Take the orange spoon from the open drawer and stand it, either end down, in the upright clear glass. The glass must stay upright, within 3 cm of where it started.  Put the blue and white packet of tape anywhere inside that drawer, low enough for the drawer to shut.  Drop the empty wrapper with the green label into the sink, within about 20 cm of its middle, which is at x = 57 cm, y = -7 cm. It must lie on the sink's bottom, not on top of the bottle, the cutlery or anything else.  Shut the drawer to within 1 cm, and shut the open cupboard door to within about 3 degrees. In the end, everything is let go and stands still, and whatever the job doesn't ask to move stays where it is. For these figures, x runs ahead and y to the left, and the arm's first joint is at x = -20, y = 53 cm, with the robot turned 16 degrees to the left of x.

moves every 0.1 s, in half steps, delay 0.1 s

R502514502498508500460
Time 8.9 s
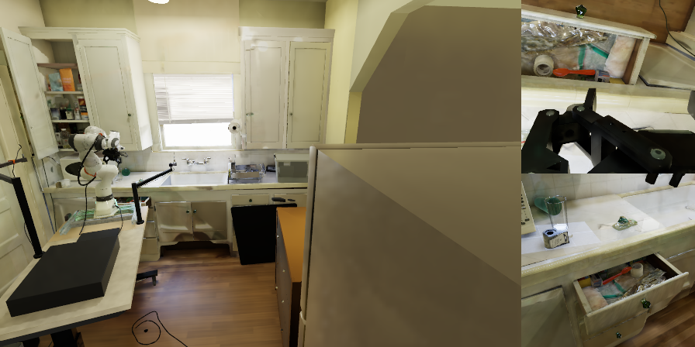C517 R155656794474596507406476474084e196575674

R505526506494516501460
R507552511490532503460
R512572517489544505468
R514586519485552506477
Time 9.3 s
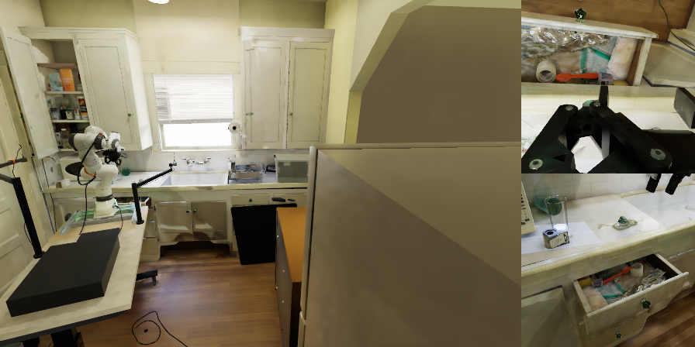C517 R156660795474596506405475482059e195573675

R514592519485554506485
R514594521483556506494
R514592521483556506500
R514592521482556504500
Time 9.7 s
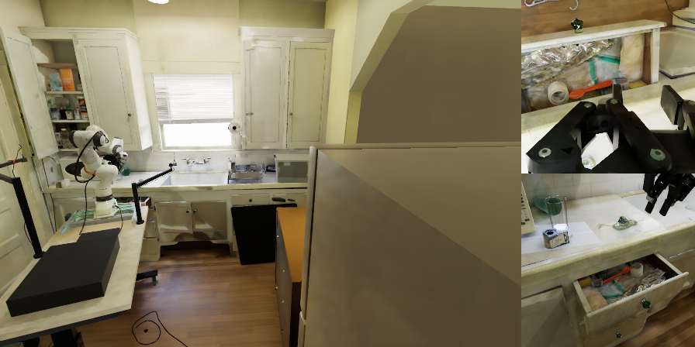C517 R157673797472596505404472509040e191569683

R516592520482556504500
R516592520482558504500
R516592520482558504500
R516594520482558504500
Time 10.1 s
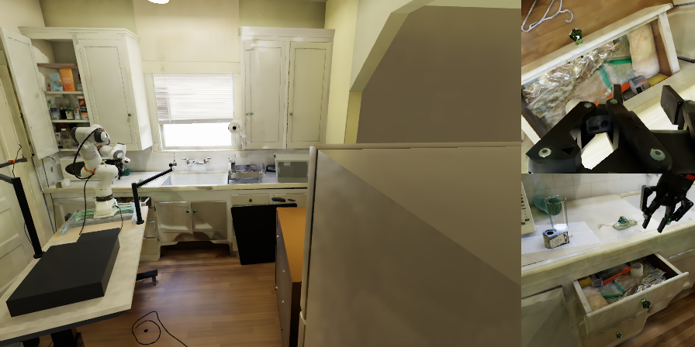C517 R159688799471596505413471540040e187564696

R518594520482556504500
R518596520482556504500
R517596522480556504500
R513596523480556504500
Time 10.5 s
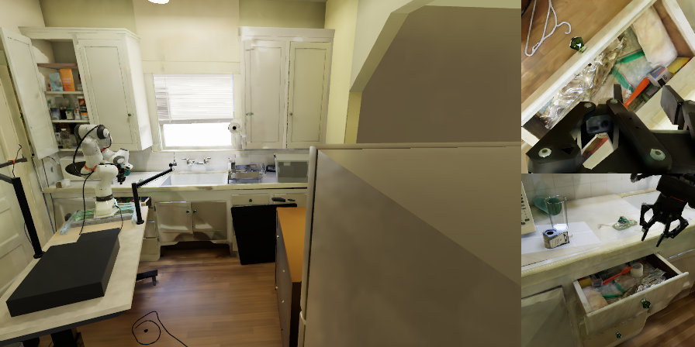C517 R161702801469595505429474565040e183561712

R513594527480556504500
R513594531482556502500
R516596532482554502500
R516598534482552502500
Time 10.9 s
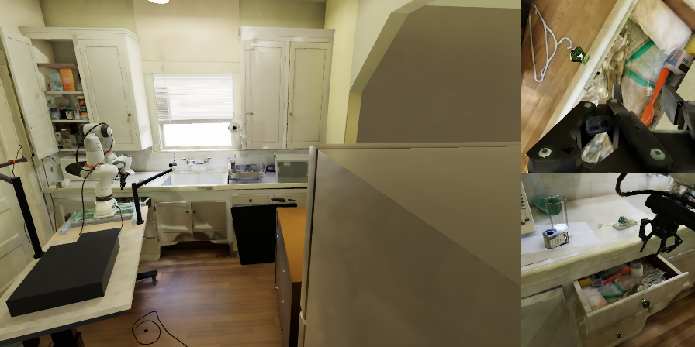C517 R162714803467594505452479585040e179562730

R520600534482552502500
R522600534484550500500
R522602534484548500500
R517602530486540500500
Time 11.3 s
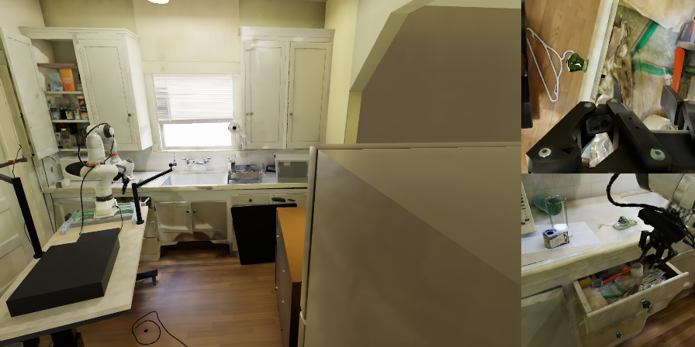C517 R164726805466594506475485596040e172567745

R511604527488534499500
R507606523492524501500
R504608520494518501500
R504600514498510502500
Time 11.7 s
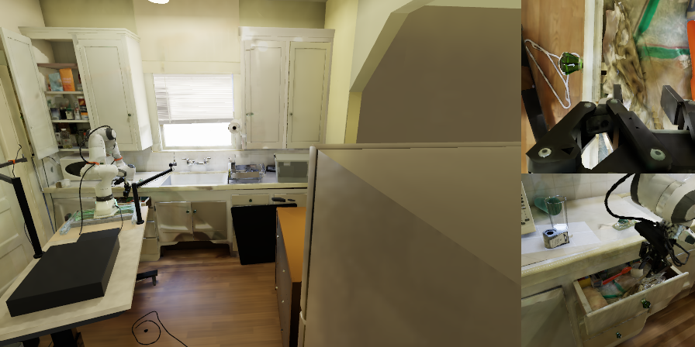C517 R166741807468595506493492599040e166577762

R501592510
R500572504
R500554498
R499530492
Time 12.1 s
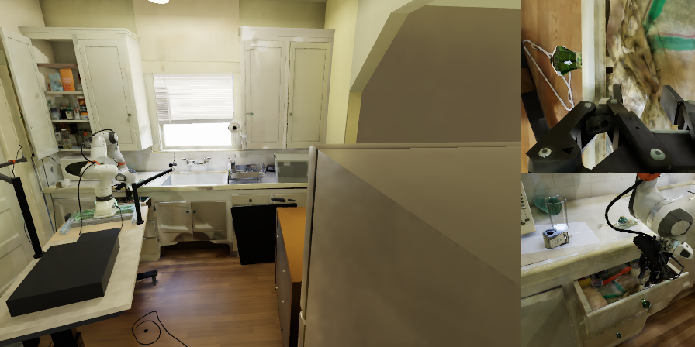C517 R167752806469595505495493600040e163585771

R500516484
R499506472
R500504460
R502504443
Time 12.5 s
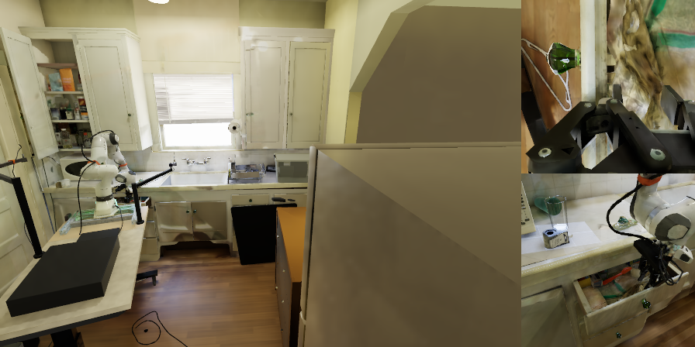C517 R167754806469595507495491599040e163587773

R502502427
R503502417
R502500411
R502498411
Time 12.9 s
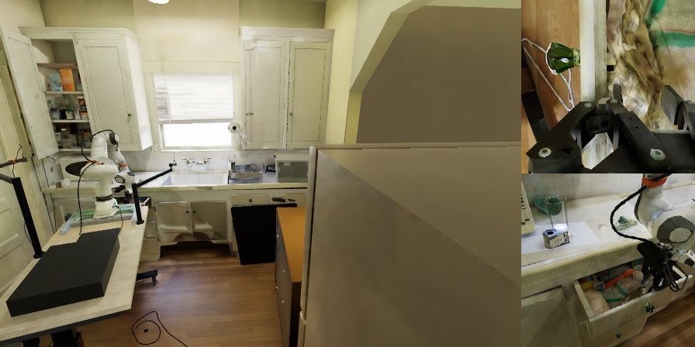C517 R167755801469595507495491599040e163587773

R502498411
R503498413
R501498415
R499498422
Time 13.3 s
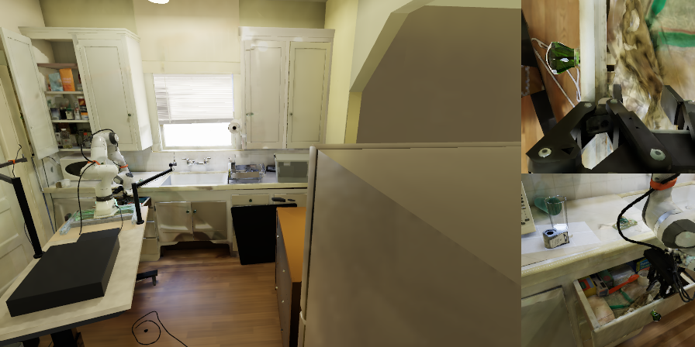C517 R168755790469595507495491599040e163585772

R500498430
R498496442
R497494454
R496486480500500504512
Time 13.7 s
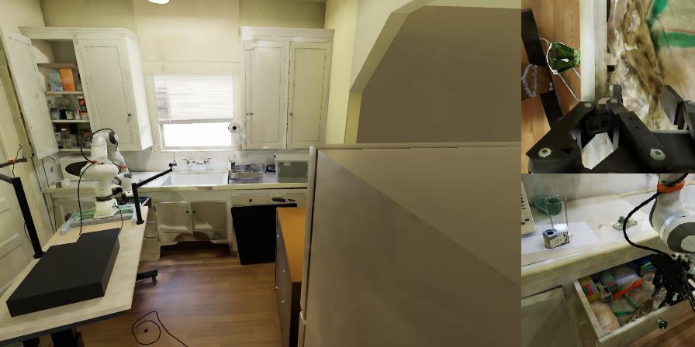C517 R169755784469595506495492600040e163585771

R494480501500500504512
R493476529502502504510
R492474553504502504500
R490474578506504503500
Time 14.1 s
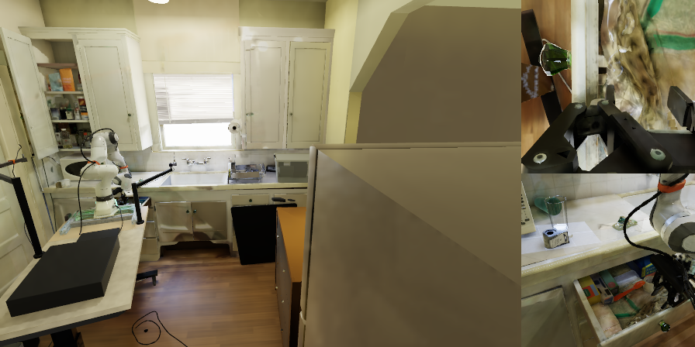C517 R168754785468594506494492599052e163584771

R492476593508504501500
R498480573506504499500
R501484566504504500500
R502486558504504498500
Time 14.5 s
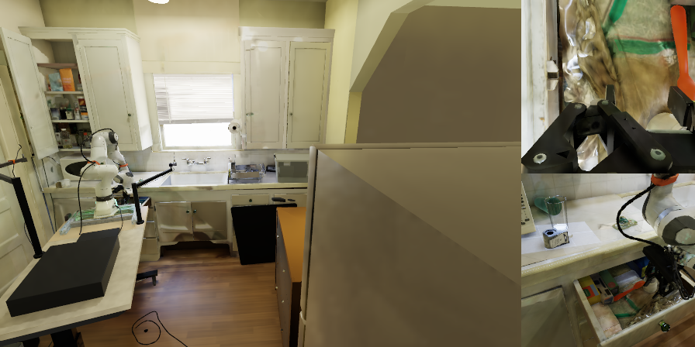C517 R166753795467594509494488599052e164584770

R504486556
R505490546e514498500
R504492538502504498500
R504494534
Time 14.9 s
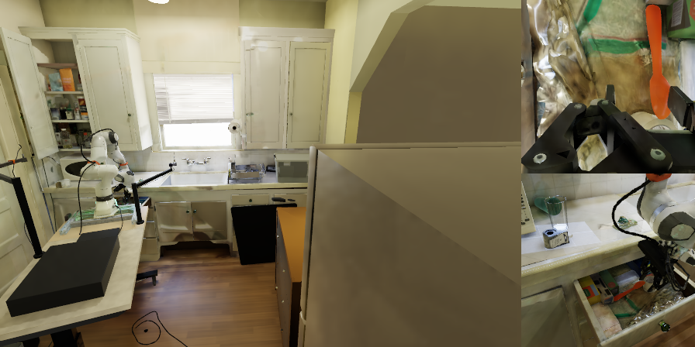C517 R166751803467594512495486599052e164584770

R503494530
R503496526
R503496524
R502498522500502500500
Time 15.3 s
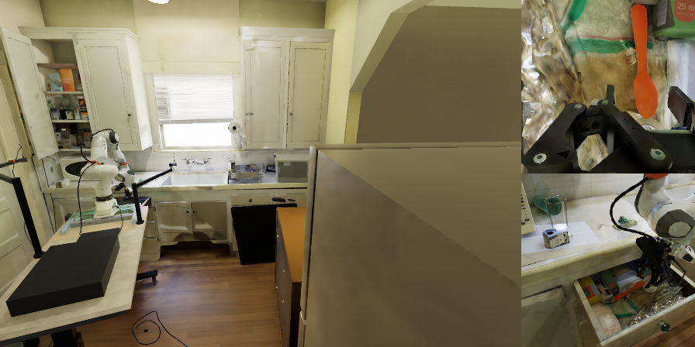C517 R166750807467593513495485599052e165584771

R503498524
R504500520
R504500514
R503502508
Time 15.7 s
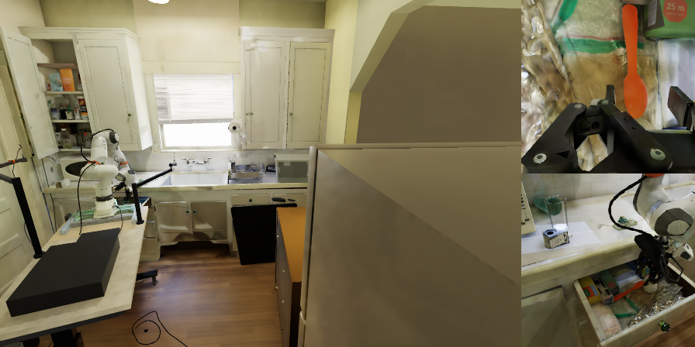C517 R166750810467593514495484599052e165584771

R502502504
R502502502
R502502502
R504502504
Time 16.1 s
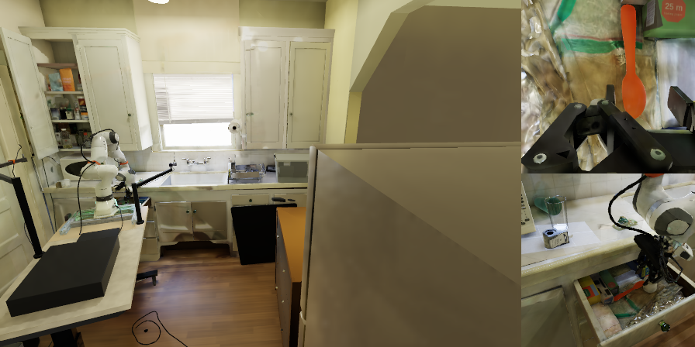C517 R166750810466593513496484599052e165584771

R504502504
hold
hold
hold
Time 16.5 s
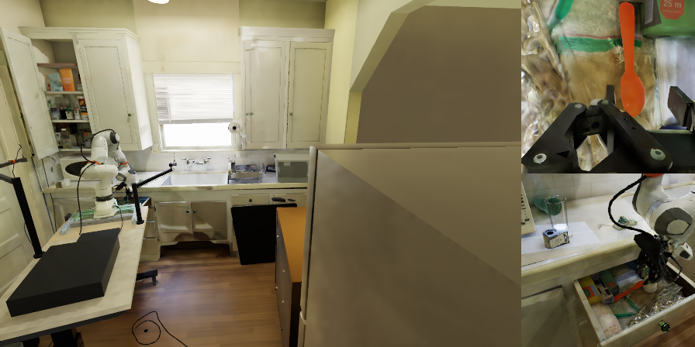C517 R166750811467593513496485599052e166585772

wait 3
R496510500
R492520501
R486538504500498500500
R483556506
R483566510
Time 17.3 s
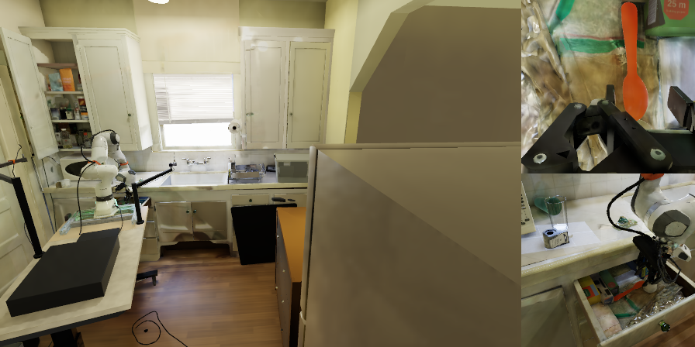C517 R165753811467594512496486599052e165587774

R485570512504496500500
R491562513
R493550513
R495536511
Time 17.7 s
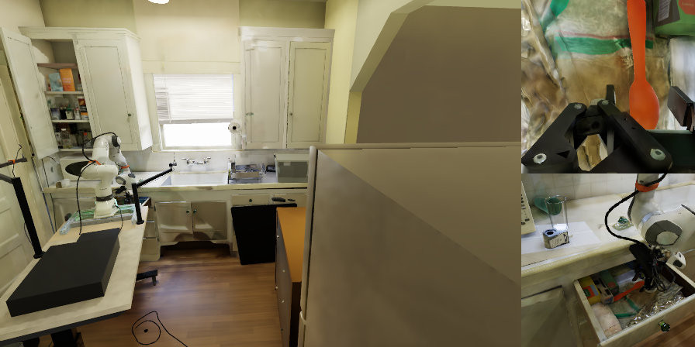C517 R164761811468594511496487599052e163593779

R493526511
R493514509
R493508509
R493504507504498502460
